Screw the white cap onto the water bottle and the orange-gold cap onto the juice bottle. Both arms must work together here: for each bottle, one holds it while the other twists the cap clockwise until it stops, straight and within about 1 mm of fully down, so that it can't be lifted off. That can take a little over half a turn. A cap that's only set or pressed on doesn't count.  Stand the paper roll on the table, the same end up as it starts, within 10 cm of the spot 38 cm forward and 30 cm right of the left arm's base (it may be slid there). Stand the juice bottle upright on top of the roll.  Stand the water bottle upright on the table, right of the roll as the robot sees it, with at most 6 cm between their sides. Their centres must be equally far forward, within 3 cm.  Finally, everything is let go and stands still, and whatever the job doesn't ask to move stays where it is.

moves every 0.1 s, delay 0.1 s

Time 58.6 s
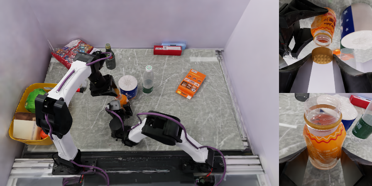C558 R484724372503500600596472497061 L475699370524597501494501600039

hold
L500501500
L501503500
L502508500
L503513500
L504517500
L503521498
L503521498
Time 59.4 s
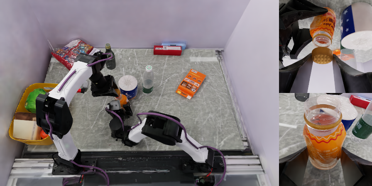C558 R484724372503500600596472497061 L476701370524597501494501600039

L503521499
L503521499
L502520499
L502518499
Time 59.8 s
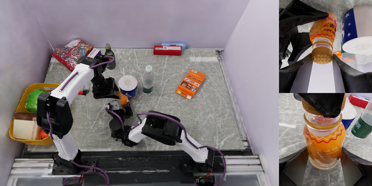C558 R484724371504500600596471496061 L477705370524597500494501600039

R498499500 L502514499
R497498500 L502513499
R498498500 L502514499
R497497500 L502513498500503501490
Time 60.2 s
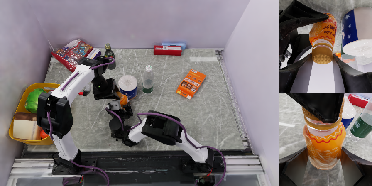C558 R485725372504501600595470496061 L478706370524597500493501600039

R497497500 L501514498501505501490
R497497500 L501514498502512501490
R497497500 L501514498504518501490
R497497500 L501514497507530501490
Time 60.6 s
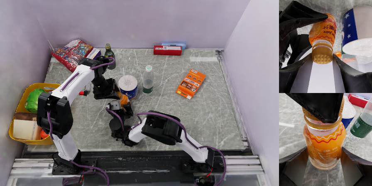C558 R485725372505501600595470496061 L478707370525597501497499600039

R496497500 L500514497509540502490
R496496500 L500514497512551502490
R496496500 L500513496513559503490
R496496500 L499512495515563503490
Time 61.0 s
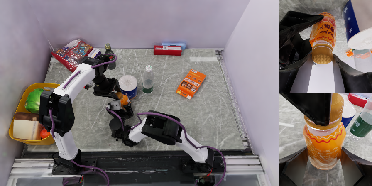C558 R485725372505501600595470496061 L478708371525597503529490595039

R496496500 L499511495515566503490
R497496500 L499510494516567502490
R498496500 L499510494516569503490
R498497500 L499511493516569503490
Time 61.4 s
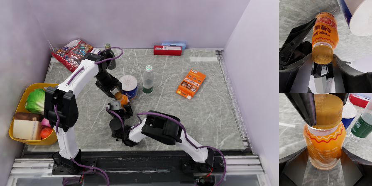C558 R485725372504501600595471497061 L478708371526596503575478562039

R499497500 L499512493516569503490
R499497500 L498512493516569503490
R499498500 L498512493516570504490
R500498500 L497513493516570504490
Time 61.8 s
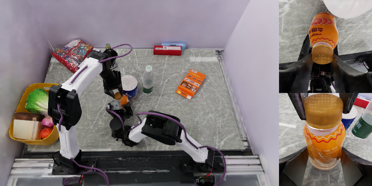C558 R484725372503500600596471497061 L479707372528596504596472505039

L497514494515570504490
L497515494515570505490
R501498500 L497514494515570505490
R500498500 L500500500500500500490
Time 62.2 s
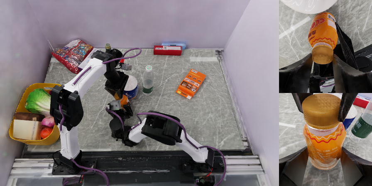C558 R485725372504500600595470497061 L479707371529596504583477449040

R498497501 L500500500500500500490
R497497501 L500500500497491500462
R498498501 L501501499499498500462
L501501500500499499462
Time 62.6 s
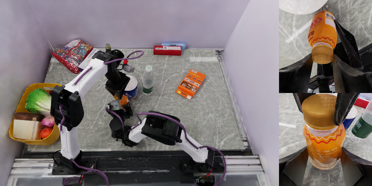C558 R484725372503500600596471497061 L479707371529596503579478442039

L502501500
L502501500502506499490
L502501500504513500490
L502501500506519500490
L502501500507525500490
L502500499508528500490
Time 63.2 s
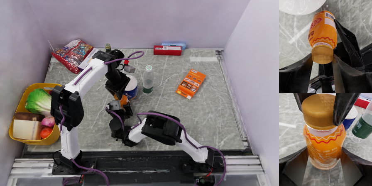C558 R484725372503500600596471497061 L479707371528596503576479438039

L500500500500500500490
L500500500500500500490
hold
hold
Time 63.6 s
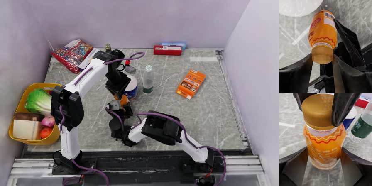C558 R484725372504500600595470496061 L479707371529596503573480435039

hold
L501500500500500500514
L501500500500500500508
L501500500500500500508
R506503499
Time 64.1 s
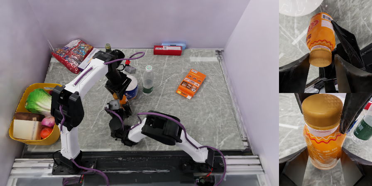C558 R482723372501499600596473499061 L479707371528596503574480435048

R509507499498502496490
R509508499498502496490
R509508498498502496490
R508510498498502495490 L497489499
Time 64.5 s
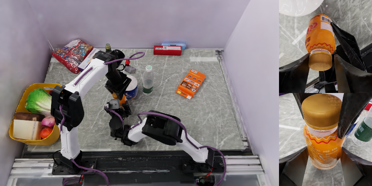C558 R482722372501499600597475499061 L479707371528596503574480435047

R508510498498502496490 L493479499
R507509499499502496490 L479473499503500499500
R506509499499502496490 L466471498505500500500
R504506499 L459476496505501501500
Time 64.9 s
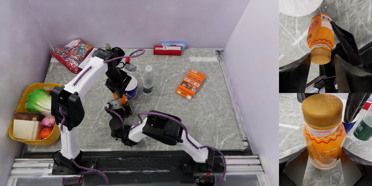C558 R483723372501500600596473499061 L479704372529595504573480435047

R505495500499501500490 L450475495508501501500
R507485500499500502490 L443477494510502502500
R507478500499499504490 L444482493510502503500
R505462500500498509490 L447484495510502503500
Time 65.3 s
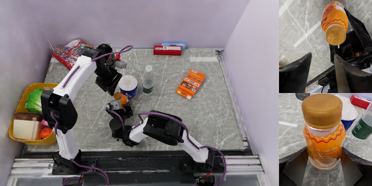C558 R485723371501502600595470499061 L467698372531595509574482436047

R505454502500497512490 L451486496510503503500
R507452502500495512490 L451488497510503503500
R505464503500496509490 L461490497508503503500
R506471516499496509490 L466490497508503502500
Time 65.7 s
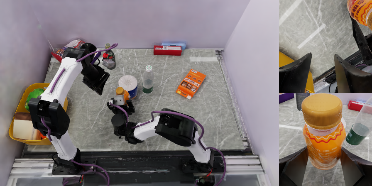C558 R487709370499501600598481501061 L454695371530594515575486435047

R505477527499496508490 L471491497508503502500
R506480534498495507490 L471492495507503502500
R504484542499495507490 L477492496506502501500
R499488545500495508490 L486493497505502501500
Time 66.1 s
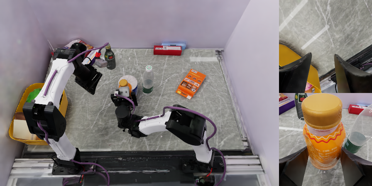C558 R490702375498502600599487502061 L447694371529594518574489434047

R494493548500494507490 L492495496504503501500
R490494539501495507490 L494496496503502501500
R489502537500495506490 L494496496503502501500
R488512533500495504490 L495496496503501500500
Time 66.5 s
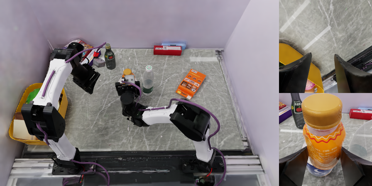C558 R493698388497502600600494504061 L445693371529594520574491433047

R488516532500495503490 L495496496503501500500
R491514531500496503490 L496496498
R491507524501497504490 L498498501
R490505517501497504490 L500501502
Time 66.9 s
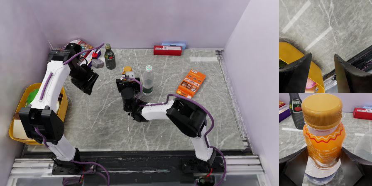C558 R493703395494504600600494506061 L444692370529593521573493432047

R490506512502497504490 L500502502
R491510510502498503490 L500502501
R492511510502499503490
R494508509502499504490
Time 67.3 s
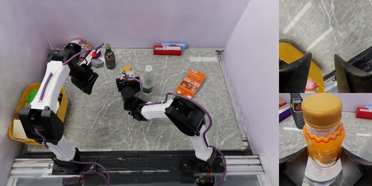C558 R492704397493504600600494508061 L444692370530593522573493432047

R494506509502499504490
R495506509503499505490
R495508509503499504490
R495508509502499504490
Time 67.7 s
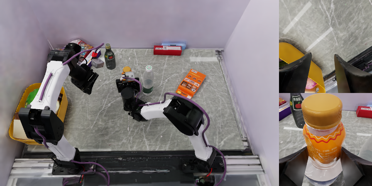C558 R491706397492504600600495508061 L444692370530593522573493432047

R496507508502499503490
R497504508502500503490
R497503508502500503490
R497504508502500503490
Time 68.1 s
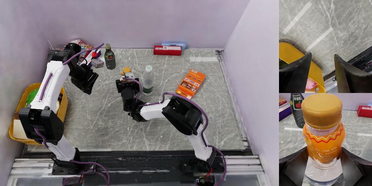C558 R491707397492504600600495508061 L444692370530593522573493432047

R497504508502499503490
R497503507
R498500506
R498500504
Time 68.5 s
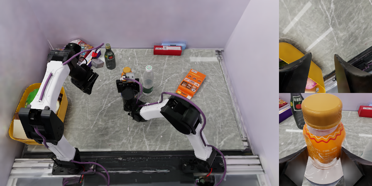C558 R491708398492502600600498508061 L444692370530593522573493432047

R498501502
hold
hold
hold
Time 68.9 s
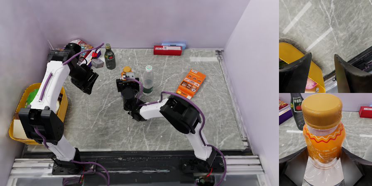C558 R491708399492502600600498508061 L444692370530593522573493432047

hold
R499500499499500499527
R499500499499500499527
R500500499499500499525
hold
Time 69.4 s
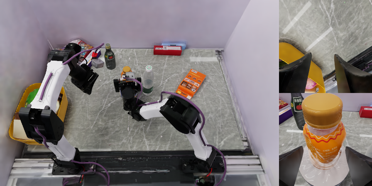C558 R490708399491502600600498509085 L444692370530593522573493432047

hold
hold
R500498499
R501496489
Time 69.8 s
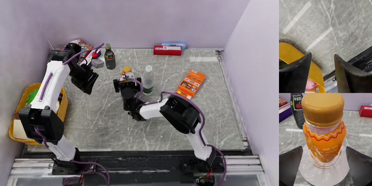C558 R490709399491503600600497509086 L444692370530593522573493432047

R502493478
R503491467
R506489461
R506483462502501502500
